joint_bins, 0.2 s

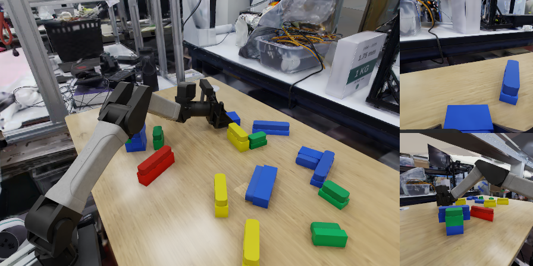R joints 38 156 118 23 49 11, 601 310 17, 96 -21 -17, -21 -98 1, 72. Camera 161 -406 514, 34 76 -55, 90 -43 -5

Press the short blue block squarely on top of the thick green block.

128 128 128 128 128 128 240
